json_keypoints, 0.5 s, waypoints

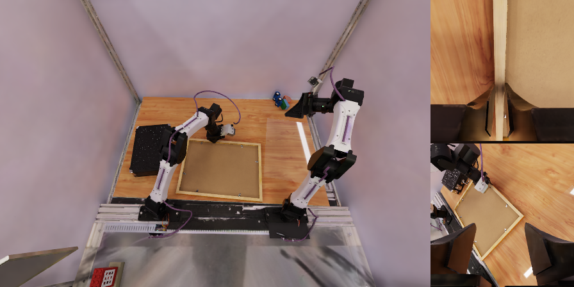R 382 -305 311, 46 77 -44, 58 -64 -51, 79. L 408 42 27, -4 -37 -93, -100 9 0, 14. Camera -167 14 959, 51 2 -86, 1 -100 -2
{"right": {"points": [326.6, -397.7, 363.5, 353.8, -273.6, 336.5, 410.9, -337.0, 285.6]}, "left": {"points": [412.3, 86.2, 138.3, 390.8, 43.4, 26.9, 425.2, 40.4, 26.8]}}

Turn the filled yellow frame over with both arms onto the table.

{"right": {"points": [327.6, -395.3, 362.7, 353.5, -270.7, 335.9, 411.4, -334.2, 284.2]}, "left": {"points": [392.1, 88.3, 204.6, 400.4, 43.5, 93.1, 420.0, 42.0, 97.0]}}
